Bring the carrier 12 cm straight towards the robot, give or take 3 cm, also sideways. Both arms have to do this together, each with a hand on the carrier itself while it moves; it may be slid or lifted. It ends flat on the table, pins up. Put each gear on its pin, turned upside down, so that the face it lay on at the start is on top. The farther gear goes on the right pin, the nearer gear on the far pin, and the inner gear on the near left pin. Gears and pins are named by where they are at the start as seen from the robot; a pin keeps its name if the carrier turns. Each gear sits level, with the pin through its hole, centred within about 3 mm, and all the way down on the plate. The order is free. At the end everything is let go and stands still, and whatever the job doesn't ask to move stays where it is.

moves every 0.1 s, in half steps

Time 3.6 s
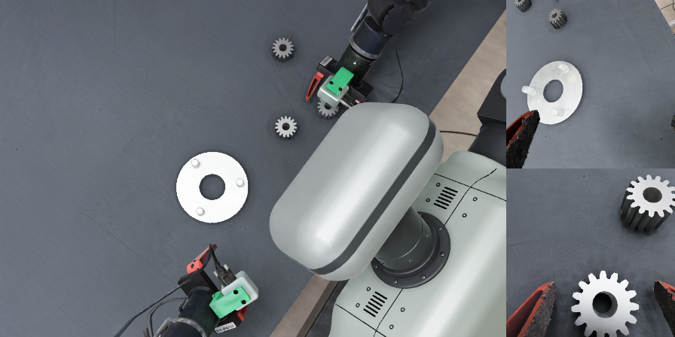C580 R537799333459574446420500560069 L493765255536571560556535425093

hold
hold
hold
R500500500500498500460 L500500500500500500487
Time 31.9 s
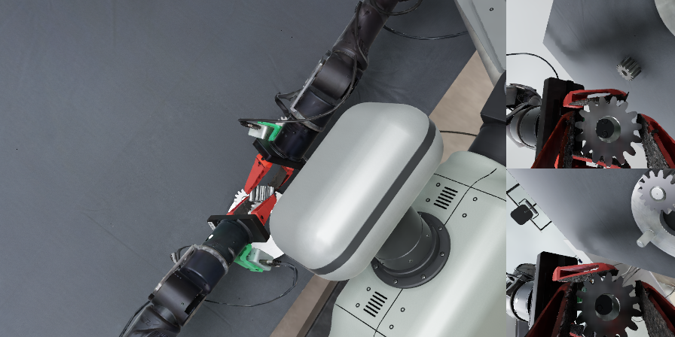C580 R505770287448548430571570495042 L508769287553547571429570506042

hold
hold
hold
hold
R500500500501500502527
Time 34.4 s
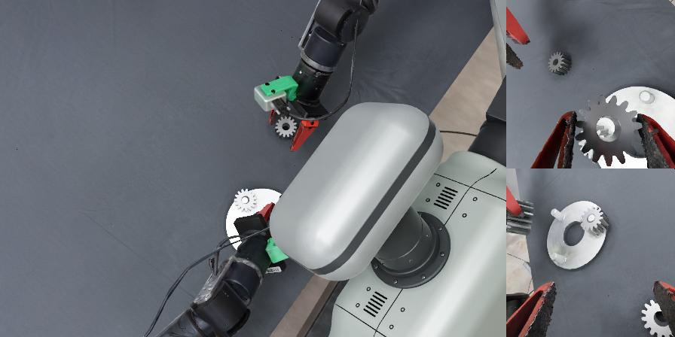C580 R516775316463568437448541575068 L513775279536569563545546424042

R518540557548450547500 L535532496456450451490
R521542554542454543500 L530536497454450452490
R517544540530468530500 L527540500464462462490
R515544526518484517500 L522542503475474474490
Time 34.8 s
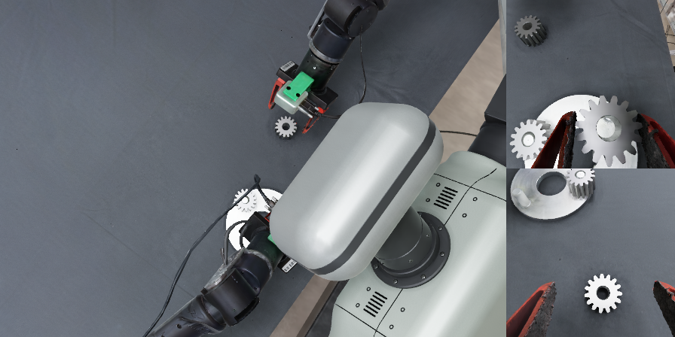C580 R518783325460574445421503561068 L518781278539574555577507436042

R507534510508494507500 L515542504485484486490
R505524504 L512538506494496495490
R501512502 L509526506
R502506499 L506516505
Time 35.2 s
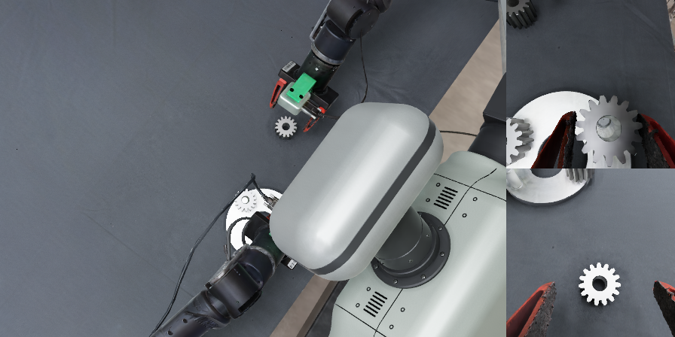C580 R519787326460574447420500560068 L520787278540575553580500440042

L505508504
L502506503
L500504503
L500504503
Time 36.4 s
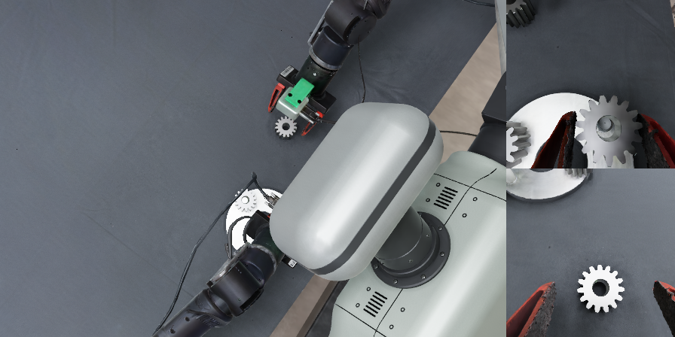C580 R518791325459574447420499560068 L520789279540575553580500440042

R487556480 L504510502
R492546486 L501514502
R497532492 L503516500
R498514497 L502522499
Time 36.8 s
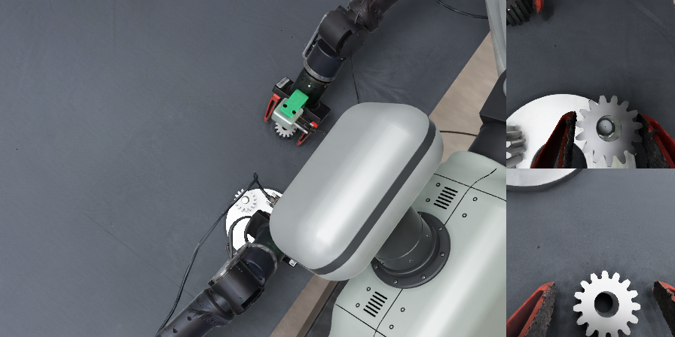C580 R517799322460574446420500560068 L521792280540575553580501440042

R499506498 L499530498
L499528498
L500524497
L500512497
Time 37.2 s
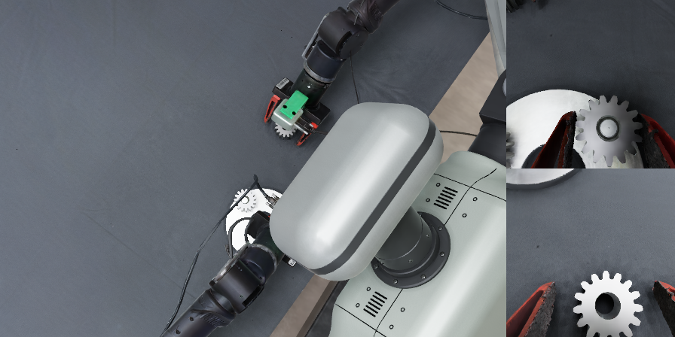C580 R517799322460574446420500560068 L521796280540575553580500440042

L500504497
hold
hold
R500500500500500500460 L499500498500498500527
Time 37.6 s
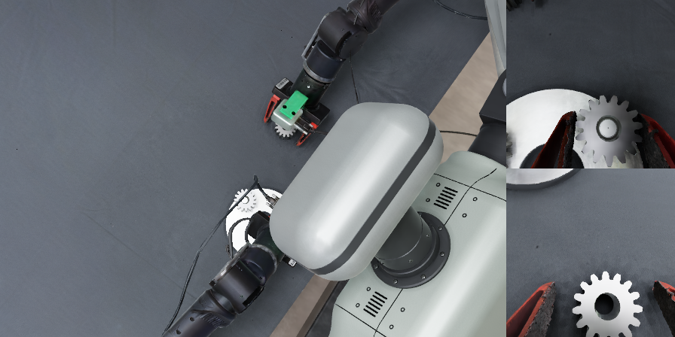C580 R517799322460574446420500560061 L521797280540575553580501440043

R500500500500498500460 L499502498500498500527
R500500500500498500460 L500502497500500500523
R500500503500500500460 L498504497498500501505
R500500503500500500460
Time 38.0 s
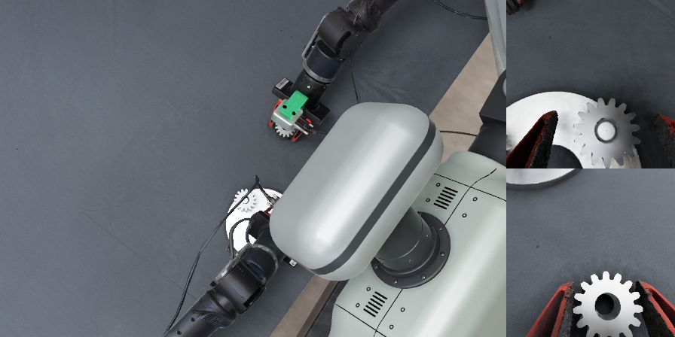C580 R517799322460574446420500560042 L521796280540574554580501440068

R500500503500500500460
hold
L496488495
L495476494
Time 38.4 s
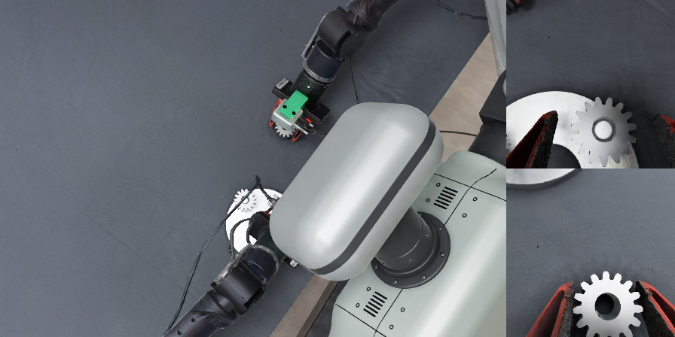C580 R517799322460574446420500560042 L522795279540574553580500439068

R500488500 L486452491508508507500
R500474500 L473436490515516516500
R497448492494508492490 L461430494531532534500
R491422484486516488490 L456434501543546548500
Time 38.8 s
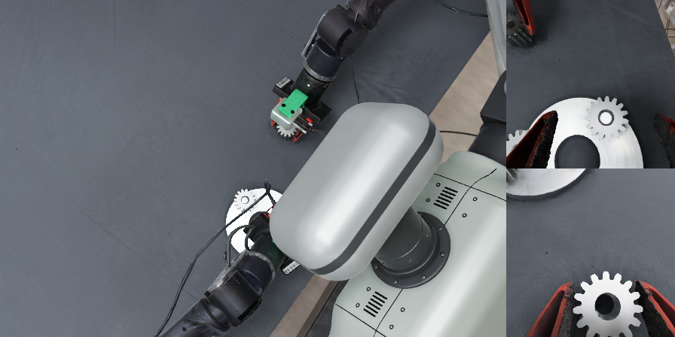C580 R517794321462575446423507563042 L519784278539572557565522427068

R482418466472530476490 L454438502547550552500
R481428452461544462490 L454438502550552553500
R478436441455550454490 L454444502551552554500
R476434431451550454490 L451452502549550556500
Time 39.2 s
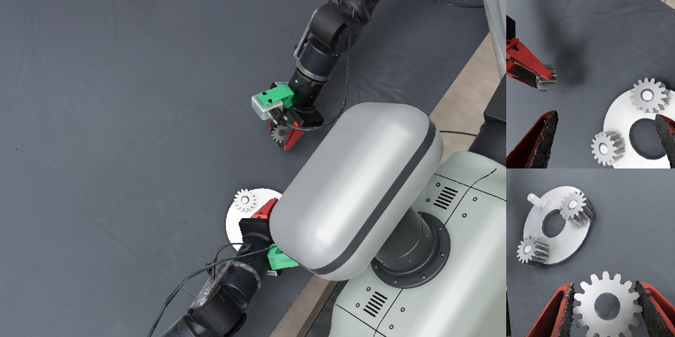C580 R514782313464570439458546578042 L513772278539563567516567427068

R474440432449552456490 L454466502548550554500
R476448435450552453490 L457474500550552553500
R480462437450552453490 L454484499548550554500
R479468438448552454490 L454488499547548552500
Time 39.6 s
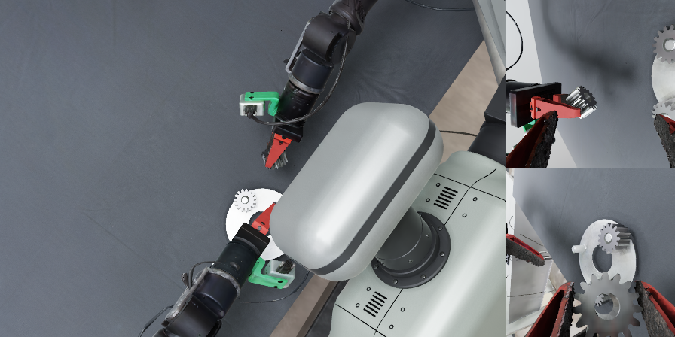C580 R509774302460560431513578561042 L508766278546553571460584463068

R483476438448552454490 L458486501546548551500
R488482437448552451490 L460486503543546548500
R489480438450550453490 L472494513531532534500
R487478440450548457490 L485504524518518521500
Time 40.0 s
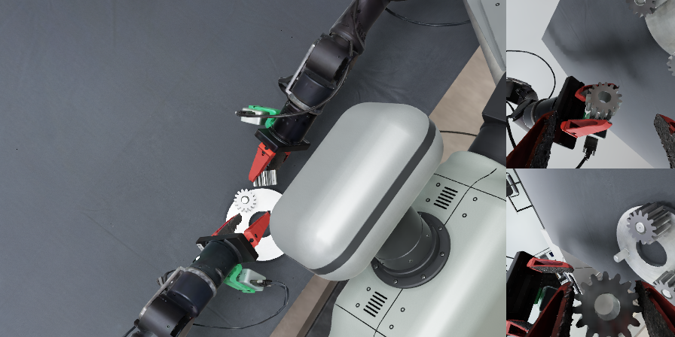C580 R505772293451552430561578515042 L503765279552548570431572501068

R493480450463534470490 L512514536510510510500
R498482461474520482490 L530522547
R502488476487508492490 L534520539
R504490485 L532516526
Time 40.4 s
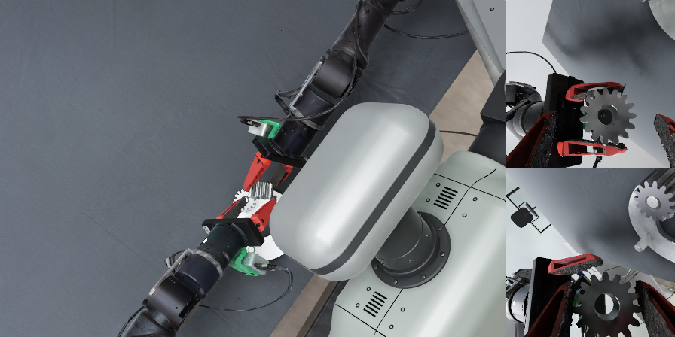C580 R504771288447549431571570495042 L506768286553547571429570506068

R504490489 L518508514
R503490490 L508504507
R503490490
R503490490
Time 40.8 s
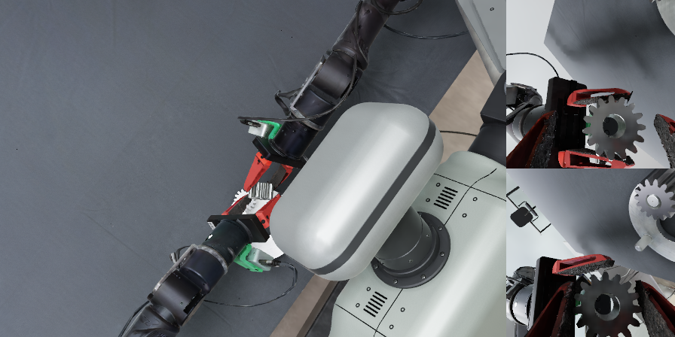C580 R504771288447549431571570495042 L507769287553547570430571506068

R503492490
R501494494
R500496497
hold
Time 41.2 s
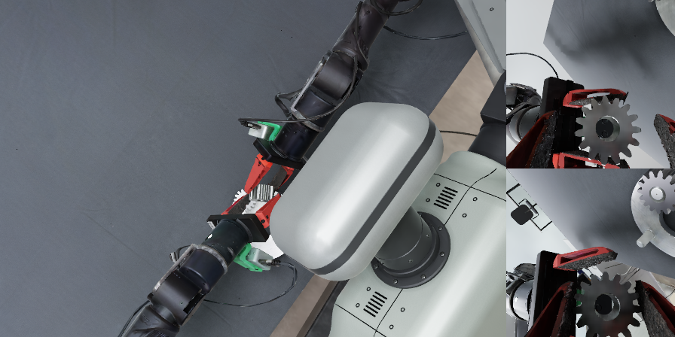C580 R505770287447548430571571495042 L507769287553547570429571506068

hold
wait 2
L500500500500500500460
L500500500500500500460
L500500500500500500460
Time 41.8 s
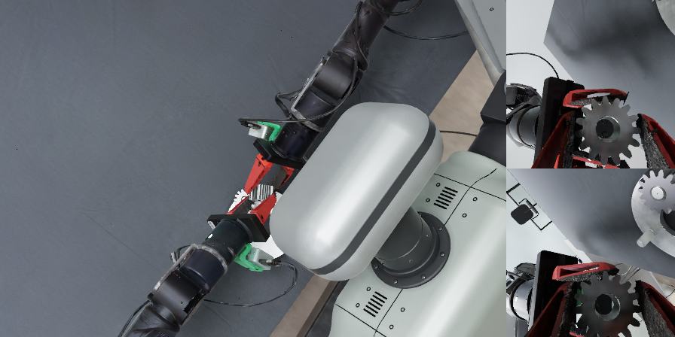C580 R505770287447548430571571495042 L507769287553547570429571506042

L500500500500500500460
L500500500500500500460
L500502500500500500460
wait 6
R500500500500500500527
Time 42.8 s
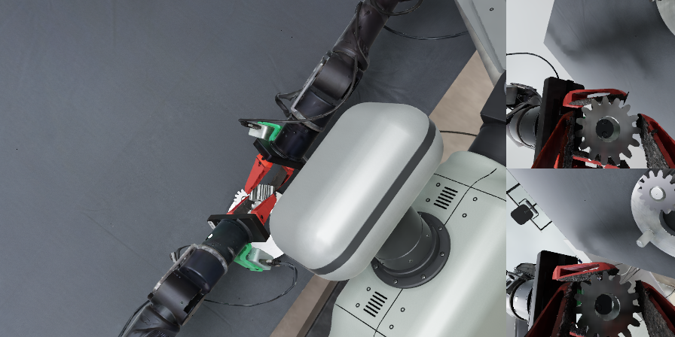C580 R505770287447548430571571495044 L507769287553547570429571506042

R500500500500500500527
R500500500500500500523
R498508507503502498505 L506488501
R498508507 L506486501
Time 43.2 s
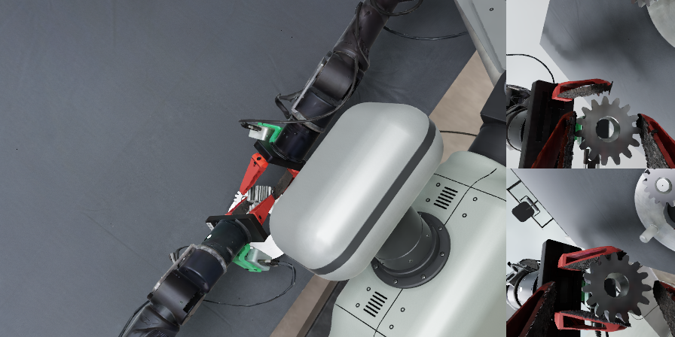C580 R505769286447546429570571494068 L507771287553548570429570504042

R499506506 L503490500
R500502503 L500494500
R502500506 L494492495
R504498509 L490490490
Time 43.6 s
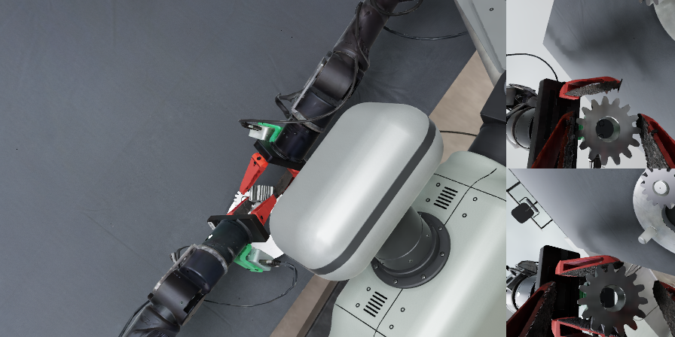C580 R505769286447547429571571494068 L507769287553547570430571506042

R512488519 L484488479494492495490
R519480528 L477488470487484490490
R523472538 L478494464472468473490
R526468541 L481506464460454460490
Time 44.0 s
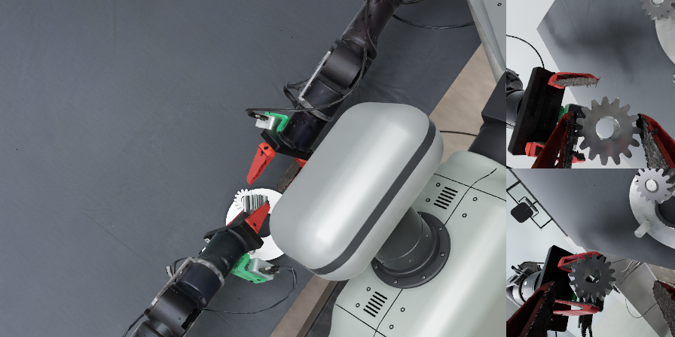C580 R509765291448547429571570495068 L504767282549549572443581483042

R520472533 L486512465455450456490
R514480525 L494516465452448453490
R507488512 L498514467451446452490
R503496508 L499514466451446452490
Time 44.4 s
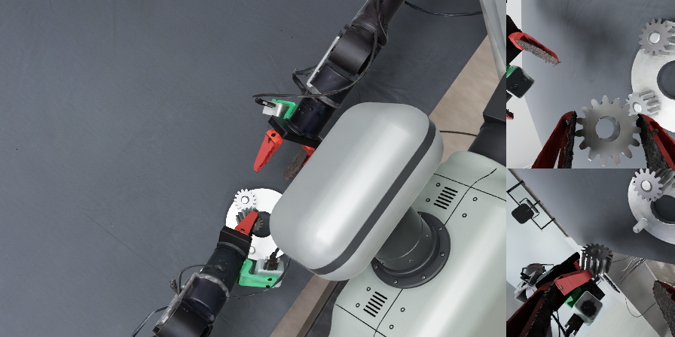C580 R511762295447548429571570495068 L502770276540559570491579439042

R501498504 L498518467453448450490
L496522468453448450490
L495532466451446452490
L496534468451446452490
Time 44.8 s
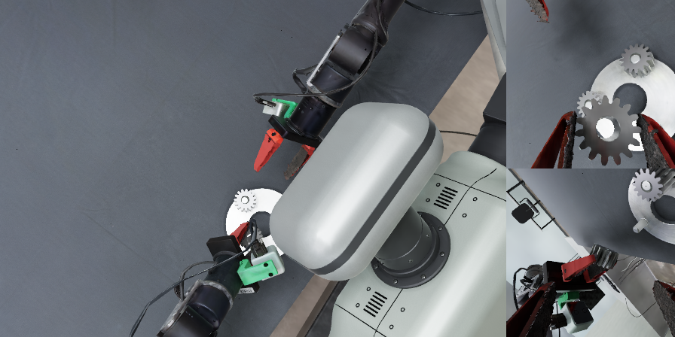C580 R511762295447547429571571495068 L502774270537568564544547424042

L499536468451448452490
L497538470451448452490
L498544477462460463490
L498548484472472473490
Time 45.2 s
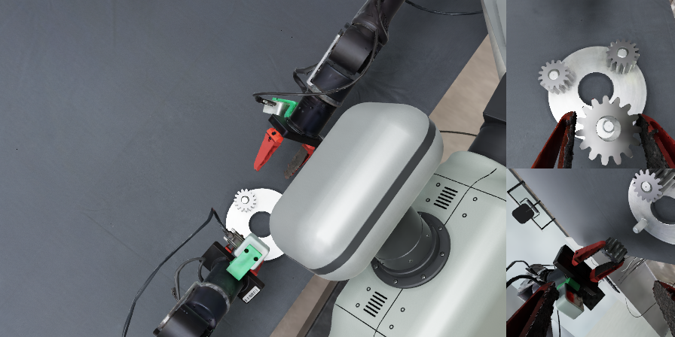C580 R511762295447547430571571495068 L501781265539574555576508436042

L504546492484484485490
L507540500492494493490
L511528502
L508518501
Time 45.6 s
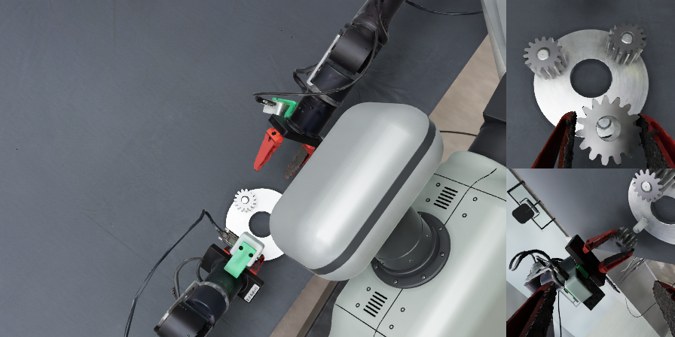C580 R511762295447547429571571495068 L502787265540575553580501440042

L507512500
L504508499
L503506500
L502506499
L502506499
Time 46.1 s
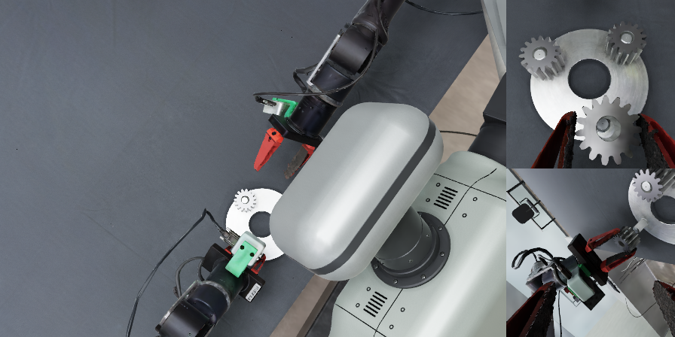C580 R511762295447547429571571495068 L502788265540575553580500440042

L502504499
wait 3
L500504500
L500506503
L500510503
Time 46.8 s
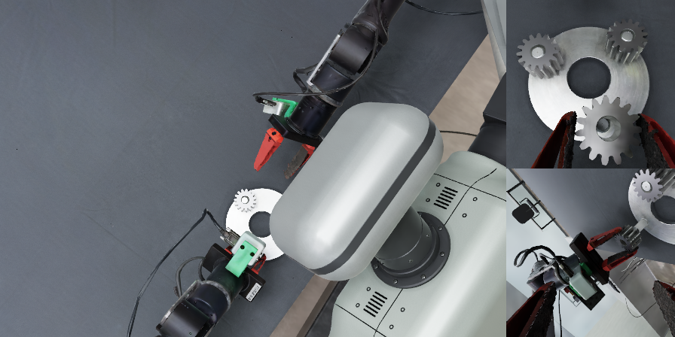C580 R511762295447547429571571495068 L502789265540575553580500440042

L500512503
L501514502
L503514500
L503524500
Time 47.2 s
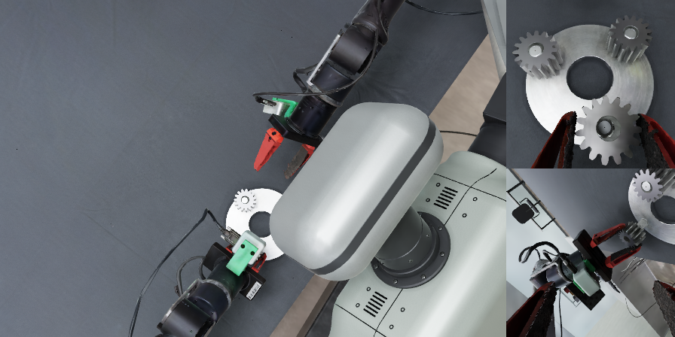C580 R511762295447547429571571495068 L502791266540574553580500440042

L502532499
L503528498
L502524499
L500514497
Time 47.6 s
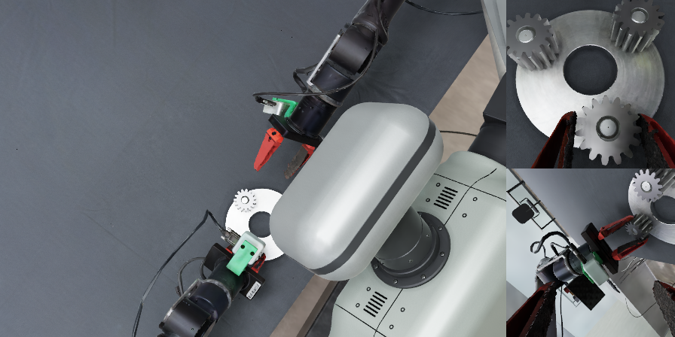C580 R511762295447547429571571495068 L502796266540575553580500440042

L502506499
hold
hold
L500502497498500501527
L500502497498500501527
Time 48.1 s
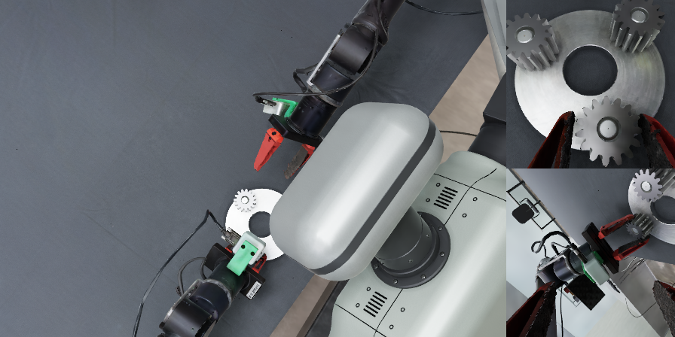C580 R511762295447547429571571495068 L502796266540574554580500440054

L500502497500500500523
L499502498500500500506
L498502497
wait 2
L498490497
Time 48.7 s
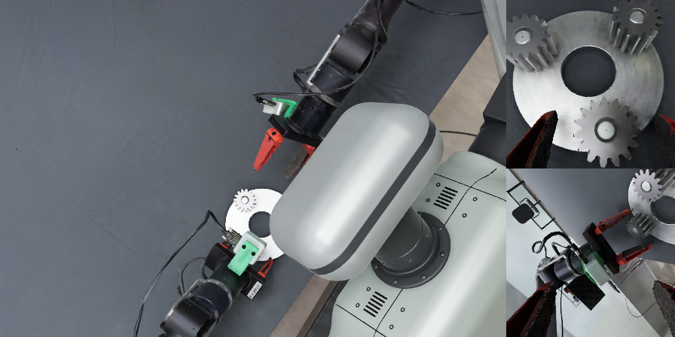C580 R511762295447547429571571495068 L503796266540574554580500440068

L495480494
L486454485
L472434476
L458424464
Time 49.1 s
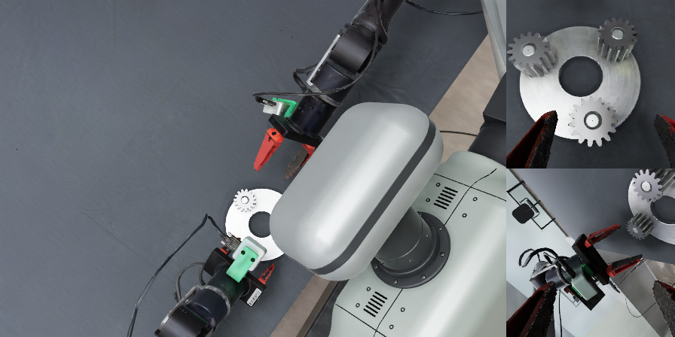C580 R511762295447547429571571495068 L503787262543573553579498439068

L448424457500498507500
L450442463500496507500
L458458474501496504500
L475478486
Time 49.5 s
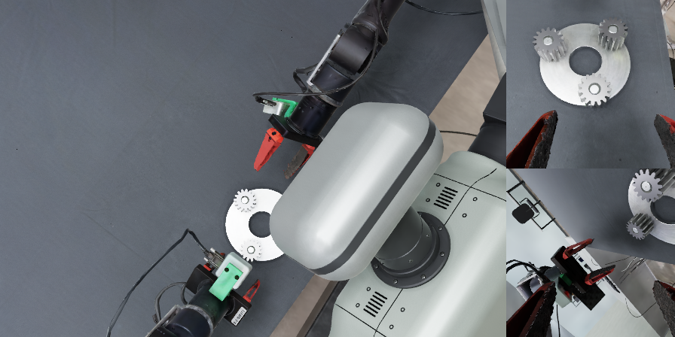C580 R511762295447547429571571495068 L496778255541574552579499439068

L486488498
L494494502
L497496502
L498496501
L498496501
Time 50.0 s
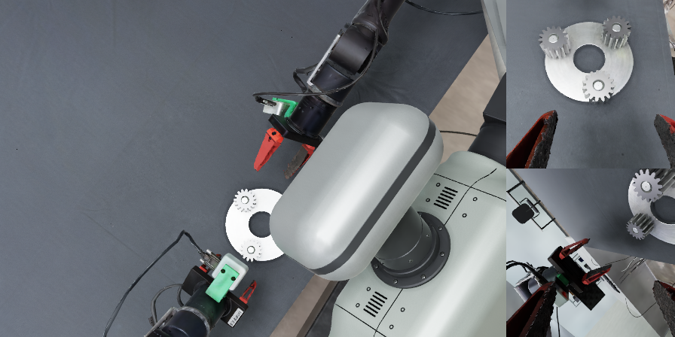C580 R511762295447547429571571495068 L495777255540575553580499440068

hold
hold
hold
hold
